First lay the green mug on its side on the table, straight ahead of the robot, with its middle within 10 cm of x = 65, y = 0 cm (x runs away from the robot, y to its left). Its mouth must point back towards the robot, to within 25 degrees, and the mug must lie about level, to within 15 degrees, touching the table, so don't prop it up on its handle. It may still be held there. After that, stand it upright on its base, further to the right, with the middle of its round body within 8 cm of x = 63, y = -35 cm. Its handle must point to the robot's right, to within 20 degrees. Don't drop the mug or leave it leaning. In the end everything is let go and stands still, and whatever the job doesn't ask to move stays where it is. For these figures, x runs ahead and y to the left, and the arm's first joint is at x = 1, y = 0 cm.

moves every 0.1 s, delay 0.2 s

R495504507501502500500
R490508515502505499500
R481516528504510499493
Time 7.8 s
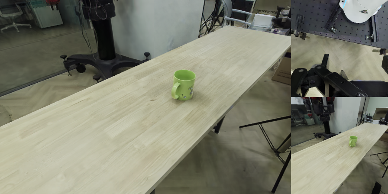C539 R587501305521594473443490419084e642423229

R475522538505514498493
R466530553506520497487
R459536564507524496492
R451542573508529496484
R446548579508532496491
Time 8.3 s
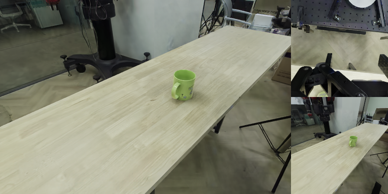C539 R578509318518596479430497428069e633418239

R444552581508535497483
R443554583508537497490
R443556583508539498485
R443558583508540498493
R444561581508543500494
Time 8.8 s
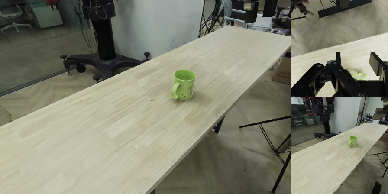C539 R559528346513598486407507464048e611414263

R444563580509545501500
R447565576509546502500
R450565573508547502500
R457559563507543503500
R463553555506540503500
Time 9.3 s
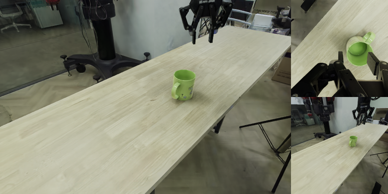C539 R540550372506600494402507518042e591422288

R471542543505533503500
R477532533504527503500
R484519521503517502500
R489509512502510501500
R493502507501506501500
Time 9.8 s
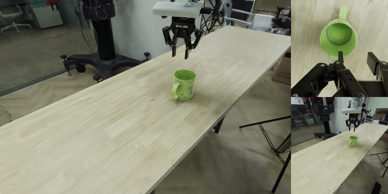C539 R531566387501600499416501554042e580434301

R495499504501504501500
R496499502500503501500
R497500501
R497500500
R498501500
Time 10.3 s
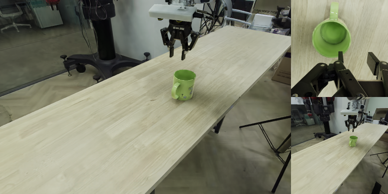C539 R530567389500600500418500558042e578436303

hold
hold
hold
hold
hold
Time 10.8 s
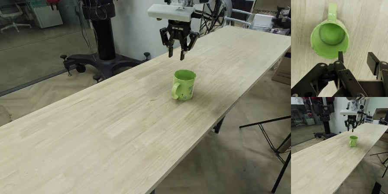C539 R529567389500600500419500558042e577437303

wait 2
R500508498
R499516497
R497531494
R494543492
R494548493
R495547495
R497538498
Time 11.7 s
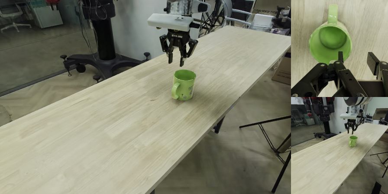C539 R529577387501600499419501559042e575440305

R497528500
R496515502501500501460
R495506502501499502460
R495501501501499502461
R496499500501499502470
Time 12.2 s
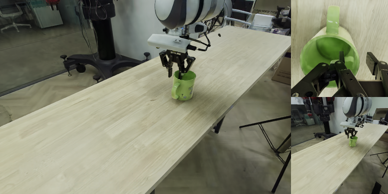C539 R529588386501600499419502559030e571446308

R497499499500499502480
R497499498500499502489
R498500498500499501493
R499500497500499501493
R501500497500500501493
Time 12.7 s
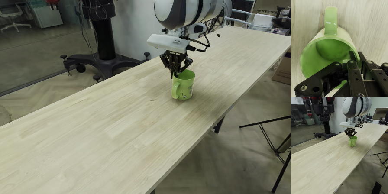C539 R528588387501600500419501559007e571446308

R502499497
R503494496
R504488496
R504479496
R504470495
R504471495
R506475493
R508482491
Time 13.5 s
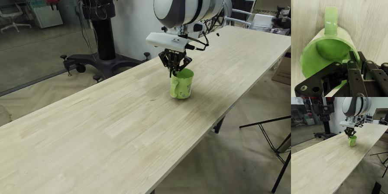C539 R527585388499600501419499559007e572445308

R509487490
R508488491
R508488492
R507488493
R506491496
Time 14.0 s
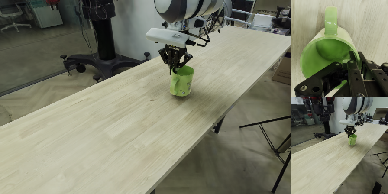C539 R527582386499600501419499559007e573443307

R504495498
R503499500
R502502501
R501503502
R500502502
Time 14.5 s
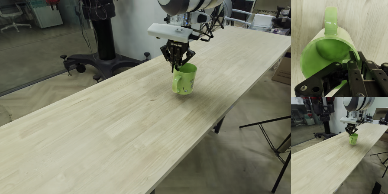C539 R529580385499600499420500559007e574441305

R499502503
R499502503
R499502503
R499502503
R499502503
R498502503
R496493502500500503493
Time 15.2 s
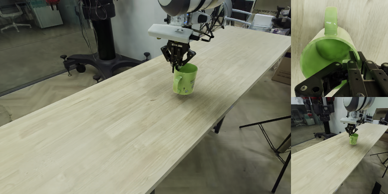C539 R529580385500600499419500559007e575440305

R494484501499500505493
R486471499497501515493
R478459496495502525493
R471454492493504537493
R469452488492505544493
R470461486495505548493
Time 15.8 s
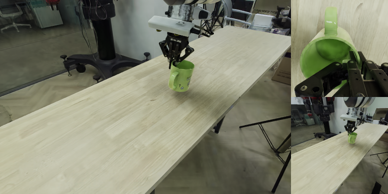C539 R523573385482598495420488559007e581438306

R471471485498506549493
R474484485503508545493
R477493486507510541493
R480501487512511535493
R481506488515513531493
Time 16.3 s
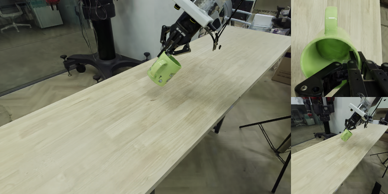C539 R511562380428569494444447564007e597436312

R483509489518514526493
R483509488520516524493
R484509488524518521493
R485510488526520519493
R487512487527521514493
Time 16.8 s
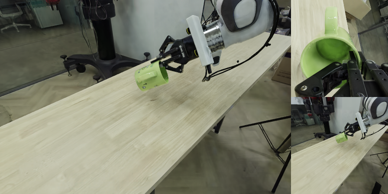C539 R504566374410539518476419553007e605443320

R489515487527522511493
R493522491523520506493
R494528493518518503493
R496528497511512501493
R497526500506508501493
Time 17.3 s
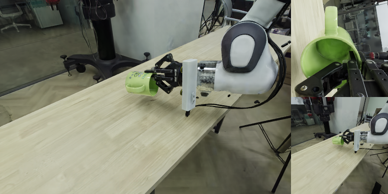C539 R500573368413514547498403525007e605454327

R498520504502505501493
R498515507500504501493
R497511507500503501493e500514506
R495508504e501512505
R495508502
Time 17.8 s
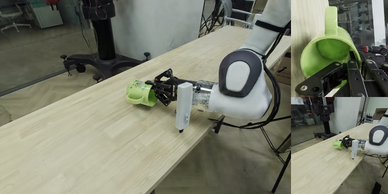C539 R500581368415512552499402520007e603464332

R496509501
R496508500
R497508499
R497508499
R497508499
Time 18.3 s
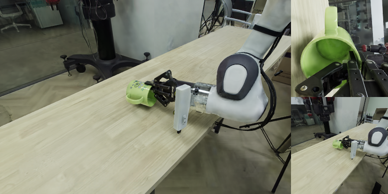C539 R499582369416510553500402518007e603466333

R498508498
R498508498
R498508498
R498508498
R498507498
R499507498
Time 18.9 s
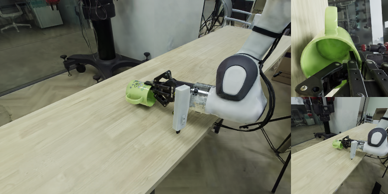C539 R499582369416509554501402518007e603467333

R500507497498500498493
R501507497498500498493
R501507497498500498493
R501507497498500498493
R501507497498500498493
R502498498498500498493
R502490499498499497493
R506479504498493493493
R510468509498488489493
R520457519502477480493
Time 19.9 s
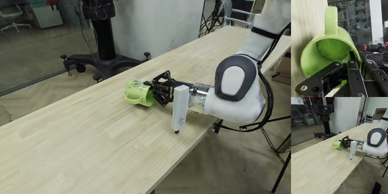C539 R498582369416510553500402519007e603464332

R530448528506469474493
R538443535513464469493
R540442538518462467493
R538449532523462467493
R535459525526462468493
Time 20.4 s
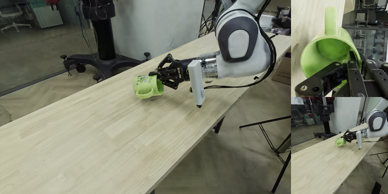C539 R507573378409536520464407502007e604450325

R533470519529462471493
R534478516530461472493
R538484516530460474493
R541487517531460476493
R544490519531458478493
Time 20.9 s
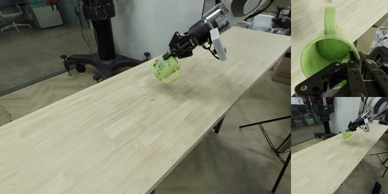C539 R521567388425566496446436445007e601440317

R546492520531456479493
R548494521530454479493
R549496523528453480493
R550498525526451480493
R551500528524450480493
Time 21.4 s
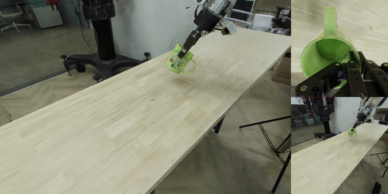C539 R538569398452587492478479405007e599439316

R552504532520449480493
R552507535518448479493
R550509536514450480493
R547510535510452480493
R539514531506459483493
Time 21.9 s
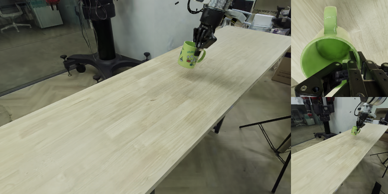C539 R557574410481598498539505408007e597443318

R532517527503466485493
R521518518501478490493
R514518511500487493493
R509513505499494496493
R506507504499497497493
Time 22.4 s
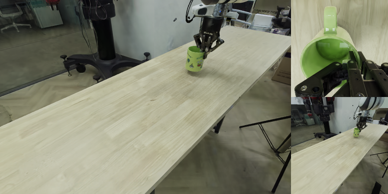C539 R567583419498600500573502431007e595451324

R506502504
R506499504
R507501503
R507504501
R507504500
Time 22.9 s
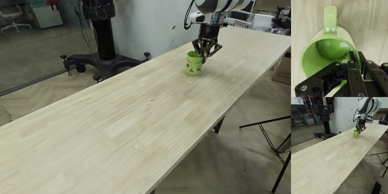C539 R567587420499600500574501433007e593455326

R507503500
R507503500
R508503500
R508503500
R507503500
R507503500
R507503499
R507503499
R506503499
R506503498
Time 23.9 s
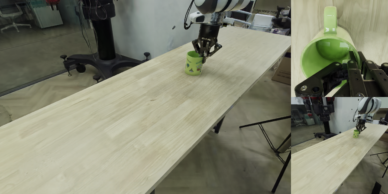C539 R567587420500600500574500433007e593455326

R506503498
R506503498
R503502499500500499535
R500502500500500499535
R500501500500500499533
R498498501500500500525
R498494501500500500516
R498492501500500500507
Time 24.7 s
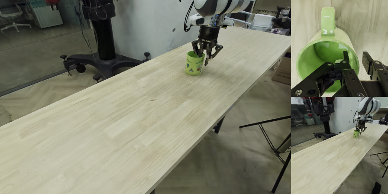C539 R568590420501600500575499433035e593456326

R499484500
R499477499
R499463497500500500518
R500450494499500500518
R502439486498500500539
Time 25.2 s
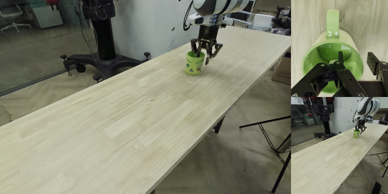C539 R567588423500600502575501434045e593455326

R505433478498500500531
R506440474497500500522
R507449470497500500513
R506465472497500500505
R505479475
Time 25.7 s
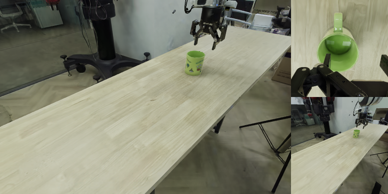C539 R567569423500600502575501434084e594448321

R504488478
R503491481
R502491483
R502491485
R501492489
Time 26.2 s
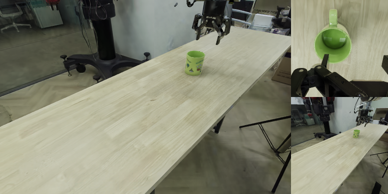C539 R568566420501600501575500434084e595443318

R501495493
R500498497
hold
R499503502
R498503503
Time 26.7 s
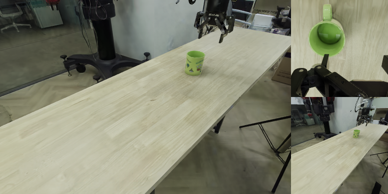C539 R569563416501600500575499434084e595440315

R498502503
R498502503
R498502503
R498502503
R498502503
R498502503
R499502504
R499502504
R499501504
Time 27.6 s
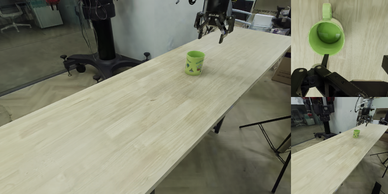C539 R568564416500600500575500434084e595440315

R499501503
R500500502
hold
hold
hold
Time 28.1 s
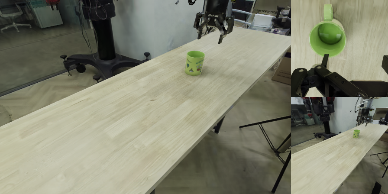C539 R568564417500600500575500434084e595441316

hold
hold
hold
hold
hold
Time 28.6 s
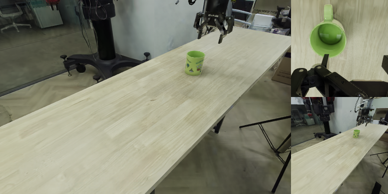C539 R568564417500600500575500434084e595441316

hold
hold
hold
hold
hold
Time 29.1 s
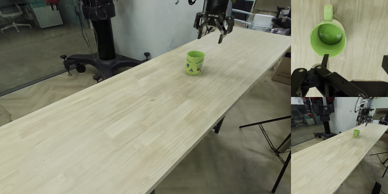C539 R568564417500600500575500434084e595441316

hold
hold
hold
hold
hold
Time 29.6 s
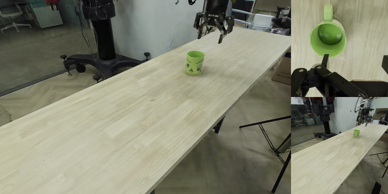C539 R568564417500600500575500434084e595441316

done
